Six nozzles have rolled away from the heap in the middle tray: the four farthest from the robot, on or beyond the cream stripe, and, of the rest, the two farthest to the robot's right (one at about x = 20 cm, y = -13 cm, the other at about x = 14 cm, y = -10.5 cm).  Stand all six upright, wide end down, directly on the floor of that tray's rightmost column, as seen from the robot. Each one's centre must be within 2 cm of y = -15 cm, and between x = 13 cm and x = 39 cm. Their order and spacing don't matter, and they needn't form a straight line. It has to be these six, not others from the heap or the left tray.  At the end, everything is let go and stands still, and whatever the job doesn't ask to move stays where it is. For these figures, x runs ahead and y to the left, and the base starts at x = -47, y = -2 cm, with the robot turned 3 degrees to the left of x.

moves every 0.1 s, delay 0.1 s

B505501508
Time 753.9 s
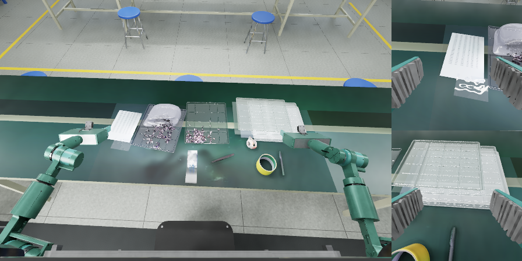C556 R613690375500567574600500500080e616640249 L383687377501565576600498500080e379640249 E500556

R502503498 B509502512
R502503498 L500501498 B514504516
R501501499 L500501498 B516505519
L500501498 B517505520
B517505521
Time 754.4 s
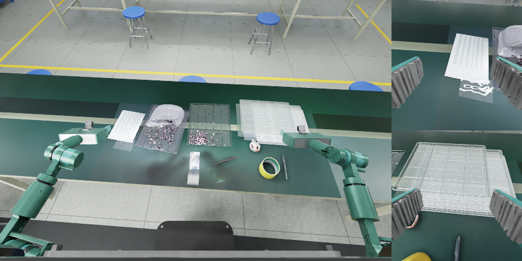C556 R616686376500567574600500499080e619636250 L387683379501565576600498500080e382636252 E500556

B517505521
B517505521
B517506521
B517505521
B517505521
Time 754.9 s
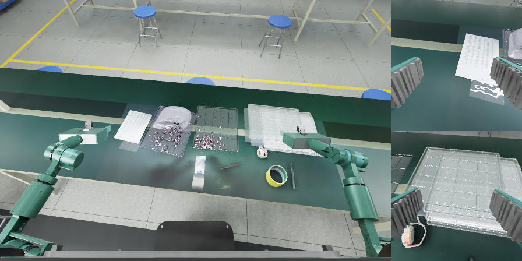C556 R614689377500567574600500499080e617639251 L385686380502565576600498500080e380638252 E500556

B517505521
B517505521
B517506521
B517506520
B517505521
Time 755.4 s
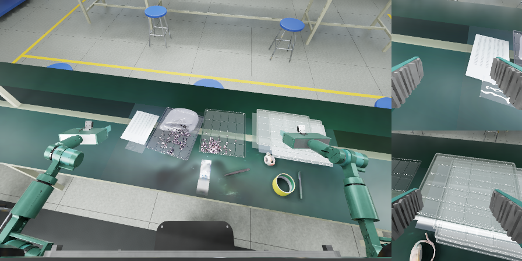C557 R613689374499567574600500501080e617640248 L383686374500565576600498501080e381639247 E500556

B517505521
B517505521
B517505521
B517505520
B517505520
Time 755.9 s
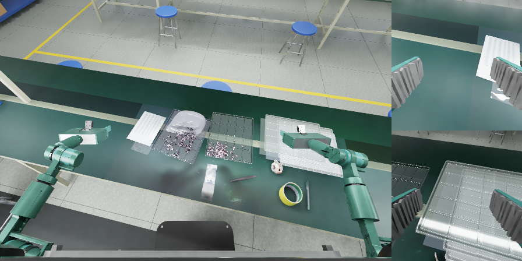C557 R616691375500567574600500500080e620641248 L386688376501565576600498501080e383641248 E500556

B517505520
B517505521
B517505521
B517505521
B517505521
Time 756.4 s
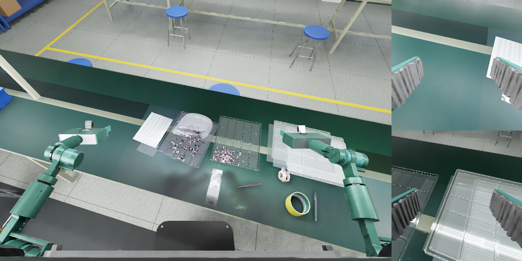C557 R619688374500567574600500500080e623639248 L389685375501565576600498501080e386638247 E500556

B517505521
B517505521
B517505521
B517505521
B518505521
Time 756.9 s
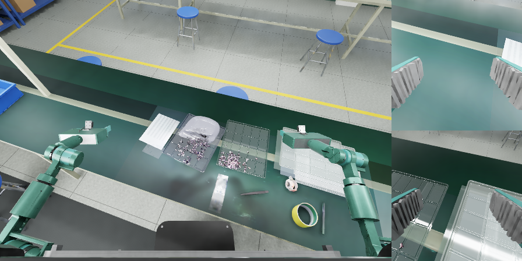C556 R614690374501567574600500499080e616640248 L384687378502565576600498500080e379640251 E500556

B518505520
B518505521
B517505520
B517505520
B517505521
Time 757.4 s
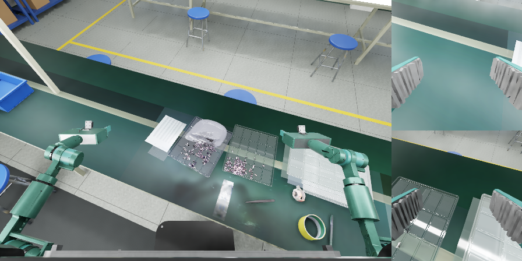C556 R614688375500567574600500499080e616639249 L384685379501565576600498500080e379638251 E500556

B517505521
B517505521
B517505521
B517505521
B517505521
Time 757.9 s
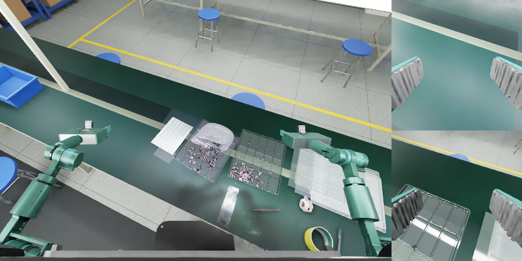C556 R615690377500567574600500499080e618640251 L386687380502565576600498500080e381639253 E500556

B518505521
B518505521
B518505521
B517505521
B513504515
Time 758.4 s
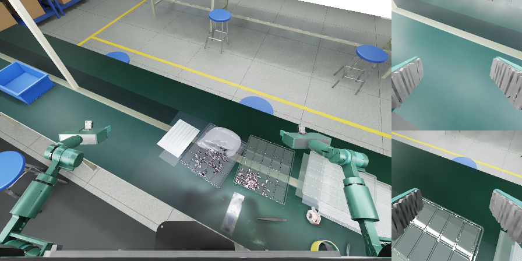C556 R611689376500567574600500499080e614639249 L381686379501565576600498500080e377639251 E500556

B508503509
hold
hold
hold
hold
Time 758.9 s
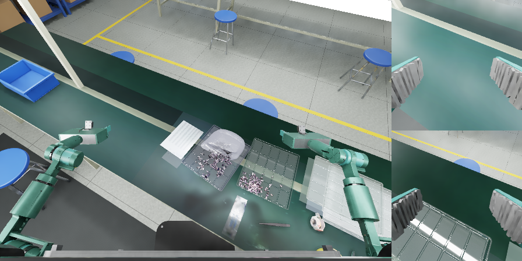C557 R614690373500567574600500501080e619641247 L385687373501565576600498501080e381640245 E500556

hold
R496499501500499500500e502499501
R485495505500497501500e508498505
R471490508500493503500e515497511
R460487508500490504500e522495515
R451486504498488504500e528492520
R448489496496486503500e533488524
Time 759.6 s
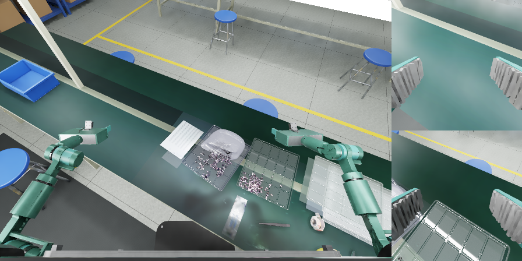C557 R600688374488568572599505511080e626639252 L385687373501565576600498501080e381640245 E500556

R450494486494485502500e538484526
R457501473491485500500e540480527
R469508463489486497500e540476527
R483515454487487495500e541471527
R500520447486489493500e540468525
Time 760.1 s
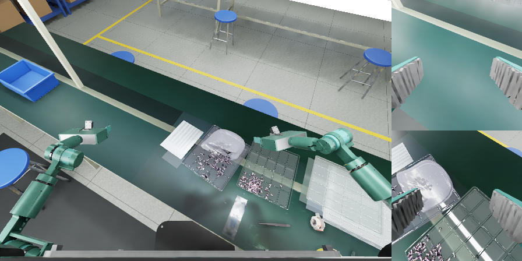C557 R578688360471578555593510535080e645629266 L385688373501565576600498501080e381640245 E500556

R516521445485493491500e537466522
R529521444485495489500e534465520
R538518447486497488500e530466517
R541513453488499489500e525469513
R539509461490499490500e520473510
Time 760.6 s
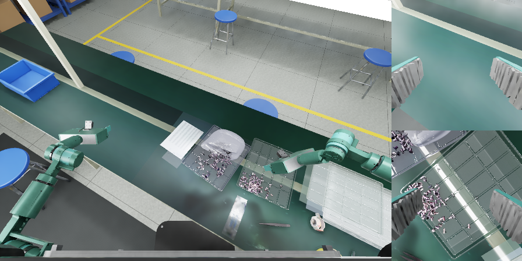C557 R590699331482594528590505542080e663612276 L385688373501565576600498501080e381640245 E500556

R531506472493500493500e514480507
R519502484496501496500e508488503
R507500494e502496501
hold
hold
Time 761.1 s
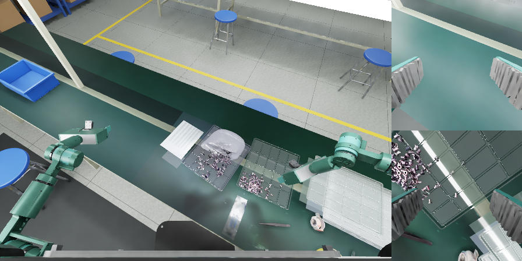C557 R602701321491598519591500542080e669605279 L385688373501565576600498501080e381641245 E500556

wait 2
R500507500e500507500 L500507500e500507500
R500514500e500514500 L500514500e500514500
R500518500e500518500 L500517500e500518500
R500518500e500518500 L500517500e500518500
R500517501e500517501 L500518500e500517500
R500517500e500517501 L500518500e500517500
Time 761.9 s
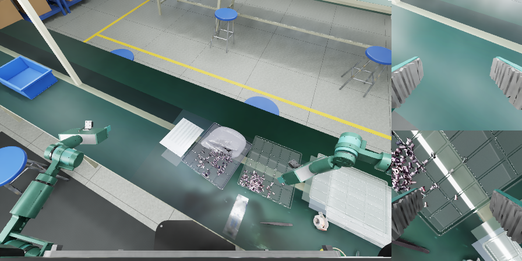C556 R602702321491598520591500541080e668605278 L386688376502565576600498500080e380641249 E500556

R500512500e500512500 L500512500e500512500
R500506500e500506500 L500506500e500506500
R500503500e500503500 L500502500e500503500
R500503500e500504501 L500502500e500504500
R500503500e500504501 L500503500e500505500
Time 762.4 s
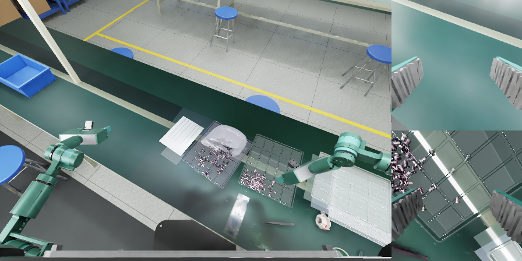C556 R600699321491598520592500540080e666602278 L385686378502565576600498499080e379638250 E500556

R500503501e501505501 L500503500e499506500
R500503501e500504501 L500503500e500505500
R500503500e500503501 L500502500e500504500
R500503500e501504501 L500502500e499505500
R500503500e501504501 L500503500e499506500
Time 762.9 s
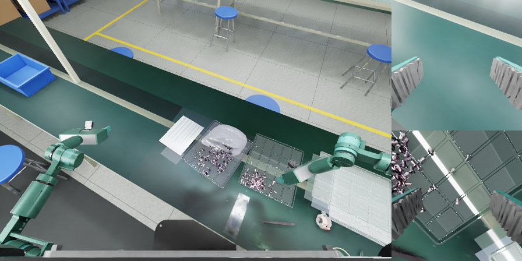C556 R600699321491598520592500540080e666602278 L385686377502565576600498499080e379638250 E500556

R500503501e500504500 L500504500e500504500
R500502500e500503500 L500503500e500503500
R500503500e500503500 L500502500e500504500
R501503500e501503501 L500503500e500505500
Re501503501 Le500505500
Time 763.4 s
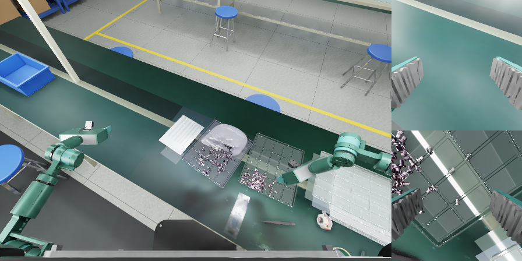C556 R603699327491598520591500541080e670602284 L387686381502565576600498500080e383638253 E500556

Re500502501 Le500502500
Re500500500 Le500500500
Re500501500 Le500500500
Re500501500 Le500500500
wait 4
R500506500500498500460
R500512500500497500460
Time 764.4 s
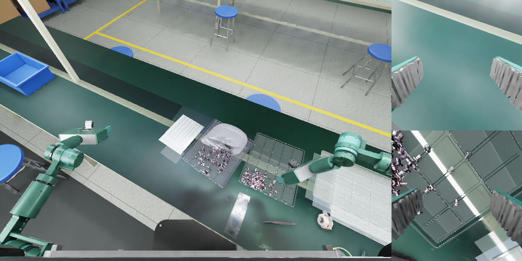C556 R603699327491598520591500542076e670602284 L387685381501565576600498500080e383638253 E500556

R500512500500498500460
R500509500500498500460
R500506500500499500471
R500505500500500500482
R500503500500500500493
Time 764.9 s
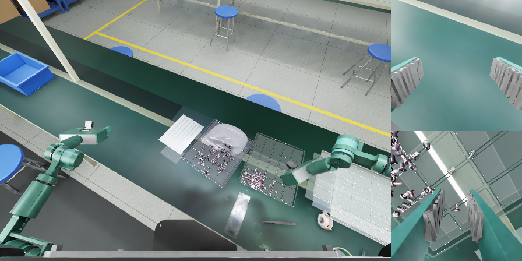C556 R603702327490597520589500545025e669603283 L387685381501565576600498500080e383638253 E500556

hold
hold
hold
R501506499
R502512498
R502512498
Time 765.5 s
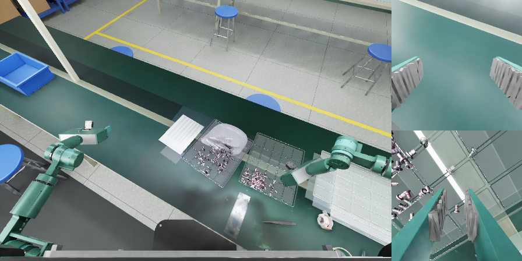C556 R603704327490597520589500545021e669604283 L387685381501565576600498500080e383638253 E500556

R501510498
R500507499
R500505499
R500502500
hold
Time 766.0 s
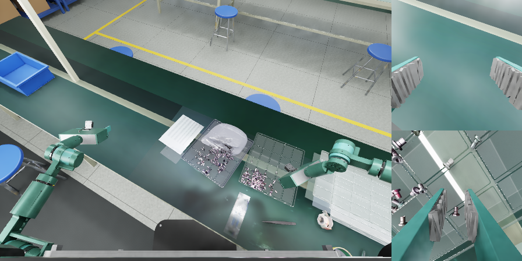C556 R603708326490597520590500545021e668606282 L388685381501565576600498500080e383638253 E500556

hold
hold
R500501500500500500487
R500501500500500500487
R501502497499500499494
hold
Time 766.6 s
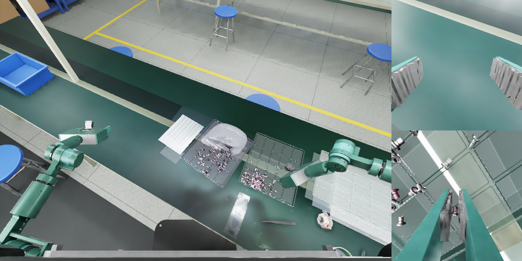C556 R604708327490597520589500545008e668606282 L387685381501565576600498500080e383638253 E500556

hold
hold
R500492500
R500485500500501501500
R506486505500515501500
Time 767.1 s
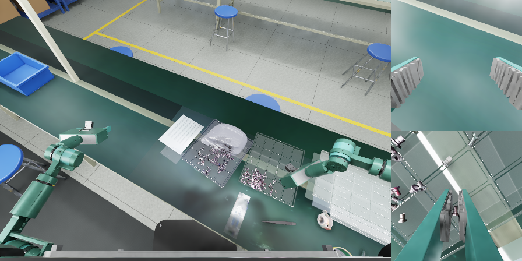C556 R604706326490598519590500544008e668606282 L387685381501565576600498500080e383638253 E500556

R511490510500529500500
R517492516505541500500
R522492521510549500500
R523492519522545497500
R521491517532540491500
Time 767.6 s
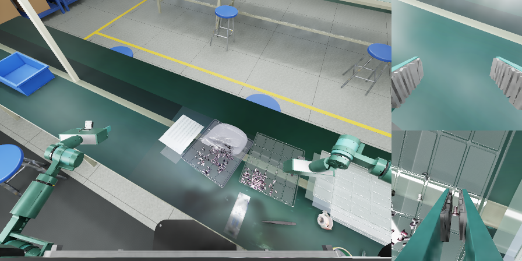C556 R613700335508594533597500476008e665611276 L387685381501565576600498500080e383638253 E500556

R516492516535523487500
R513493517534507484500
R510495517534502483500
R511496516534502482500
R505502510530501484500
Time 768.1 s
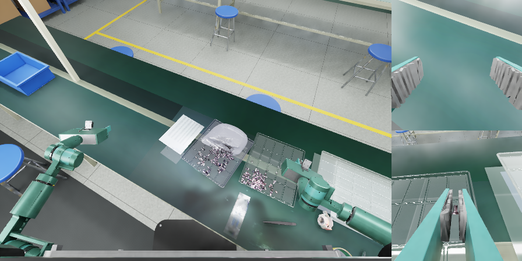C556 R622696344542550576586506449008e644630253 L388685381501565576600498500080e383638253 E500556

R502504507527501486500
R501510504516500490500
R496515502505499496500
R498508502
R499502500
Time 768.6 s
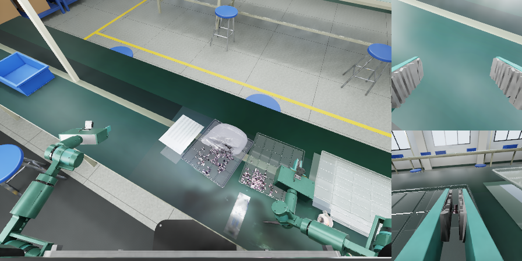C556 R624702346549516586586508450008e622637251 L387685381501565576600498500080e383638253 E500556

hold
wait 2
R499503500502500499500
R499506500504500498500
R498505500503500498500
R498503501502500498500
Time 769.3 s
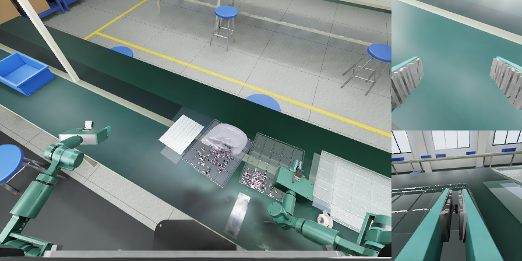C556 R624703346549512586586507450008e617637254 L387685381501565576600498500080e383638253 E500556

R499502501501500499519
R499501500500500500519
R500501500500500501511
hold
hold
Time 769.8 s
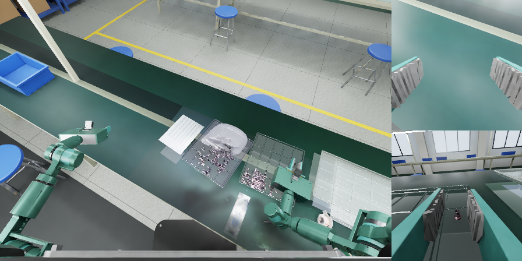C556 R623703347549510587586507450027e615637256 L387685381501565576600498500080e383638253 E500556

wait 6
R500489500
R501477500
R498476495492492503500
R494480490484485507500
R487485478473476509500
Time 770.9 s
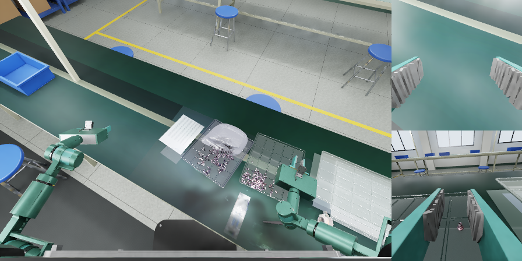C556 R622695346542519589589506456027e632633251 L388685381501565576600498500080e383638253 E500556

R478490469463468509500
R476493465461466504490
R471498461459467501490
R472498463460466495495e534434587
R470501459459466491500e507451581
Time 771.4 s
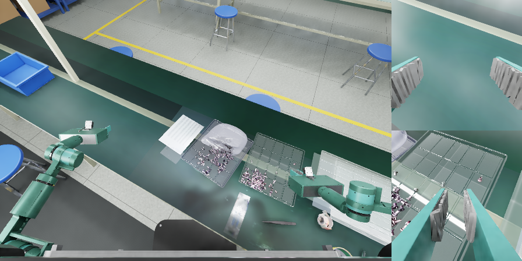C556 R609693327493578562600501509019e673605267 L388685381501565576600498500080e383638253 E500556

R467504461460467487500e480481571
R466509460461466483500e455510563
R473517474473476487500
R483524488486488492500
R495521494494495496500
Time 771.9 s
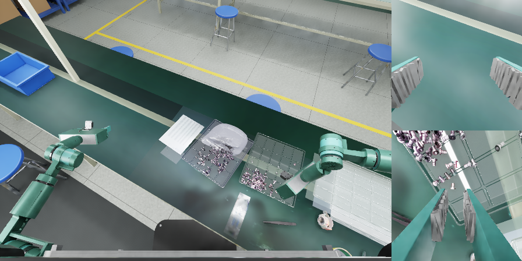C556 R594699311497600504582500558018e663600296 L387685381501565576600498500080e383638253 E500556

R496512498
R501505500
hold
hold
hold
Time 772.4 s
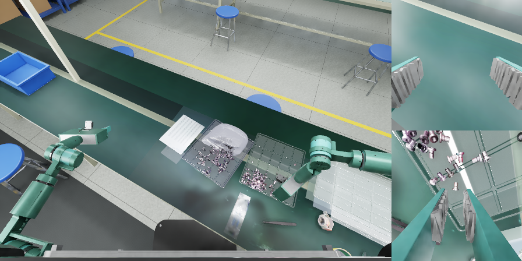C556 R594703310499600500580500560018e658604297 L387685381501565576600498500080e383638253 E500556

R499506499
R499512499
R500511499
R500508500
R500504500
hold
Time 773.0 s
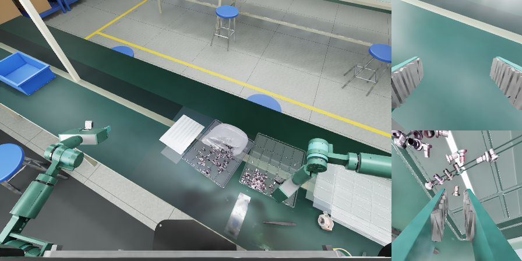C556 R593707310499600500580501560018e657605296 L387685381501565576600498500080e383638253 E500556

hold
hold
hold
hold
R500500500501500500489
R500500500501500500489
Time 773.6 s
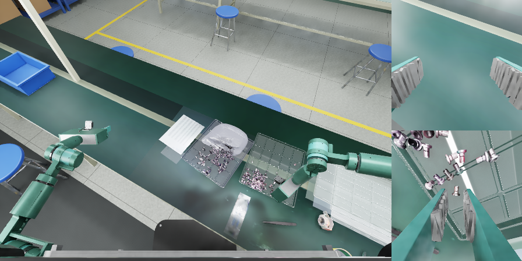C556 R594707310499600501580500559015e657606296 L387685381501565576600498500080e383638253 E500556

hold
hold
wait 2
R499498500499502500500
R498496501499504500500
R498497502500520500500
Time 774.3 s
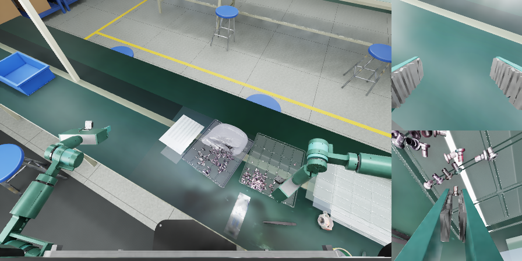C556 R594707310500600500581500558008e657606296 L387685381501565576600498500080e383638253 E500556

R499498503500536500500
R499499502500541500500
R499500500500543500500
R500501498500541500500
R500501497500540500500
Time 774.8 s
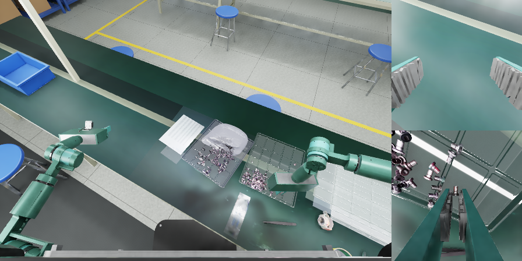C556 R593706311500600500600500491008e657610291 L387685381501565576600498500080e383638253 E500556

R500503497500526500500
R500504498500512500500
R500502499500505500508
R500501499500501500508
hold
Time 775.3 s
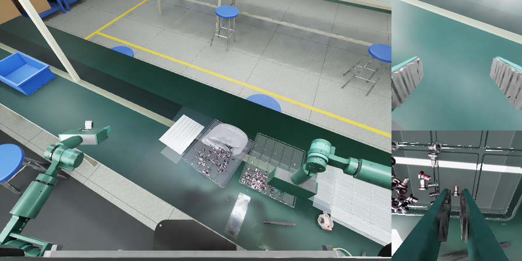C556 R593707311500600501591501459014e657613287 L387685381501565576600498500080e383638253 E500556

hold
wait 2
R503498505505502498500
R505495509510505495500
R506497511512506493500
R505500511513507493500
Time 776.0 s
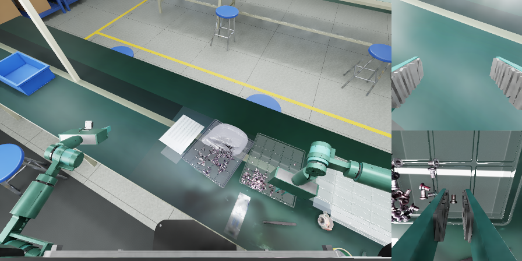C556 R595706313505599510589500453016e656614286 L387685381501565576600498500080e383638253 E500556

R503505506507504496500
R500508501
R499504500
hold
hold
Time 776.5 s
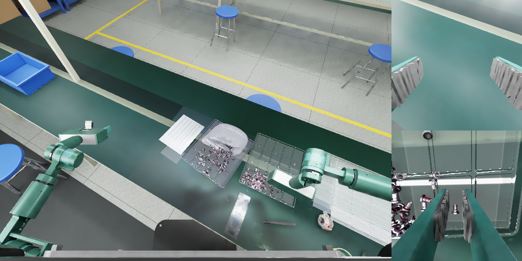C556 R596708315510598518586500449016e653617283 L387685381501565576600498500080e383638253 E500556

hold
R500501500500500500492
R500501500500500500492
hold
R500501498
hold
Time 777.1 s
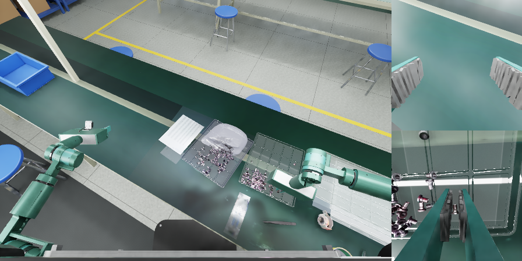C556 R596708315511598518586500449009e653617283 L387685381501565576600498500080e383638253 E500556

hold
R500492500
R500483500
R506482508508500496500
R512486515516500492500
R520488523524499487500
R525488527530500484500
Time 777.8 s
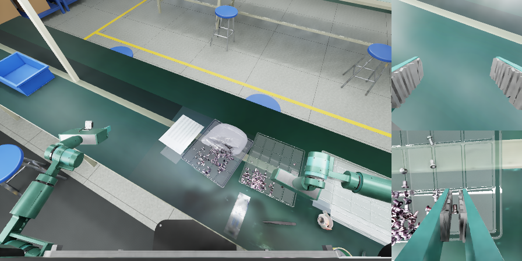C556 R601701320520592535586501449008e653618281 L387685381501565576600498500080e383638253 E500556

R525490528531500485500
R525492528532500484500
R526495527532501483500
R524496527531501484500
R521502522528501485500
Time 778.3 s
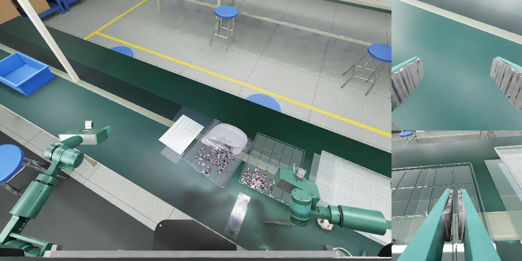C556 R615696336542547577586506449007e643627269 L387685381501565576600498500080e383638253 E500556

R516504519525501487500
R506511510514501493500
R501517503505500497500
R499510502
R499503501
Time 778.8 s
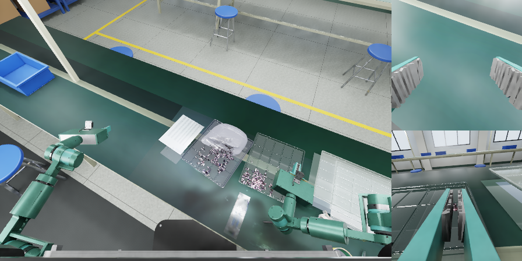C556 R621701342549516586586508450007e626634265 L387685381501565576600498500080e383638253 E500556

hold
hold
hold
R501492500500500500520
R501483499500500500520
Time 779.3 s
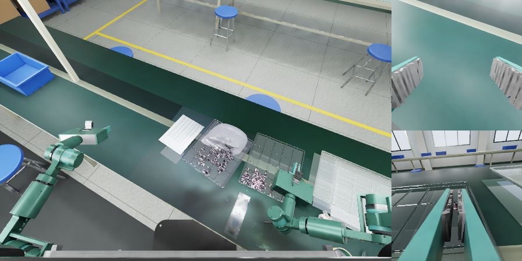C556 R621701342549516586586508450011e627634265 L387685381501565576600498500080e383638253 E500556

R500482498492499503512
R498483498485499507500
R496493494475499513500
R493502491467498517500
R492501489465498518493
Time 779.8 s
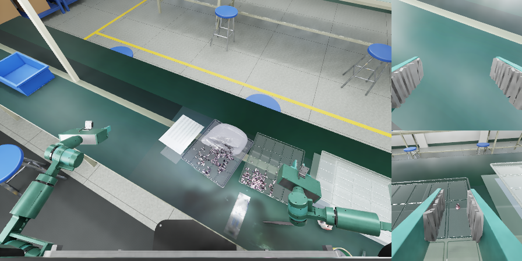C556 R619695339543547577586504449026e646625271 L387685381501565576600498500080e383638253 E500556

R491498489465499518493
R489497488465499519500
R490499487466499518500
R487500489473488512500
R486501491480477508500
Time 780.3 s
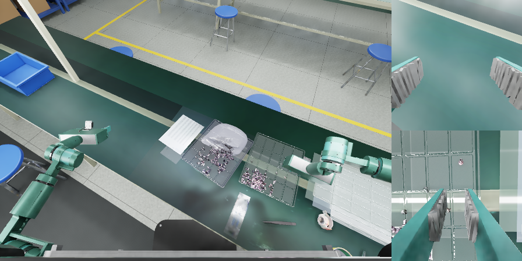C556 R612695332515594531589501454021e664606288 L387685381501565576600498500080e383638253 E500556

R490503493489479504500
R493502498498485501500
R497502499500492500500
hold
hold
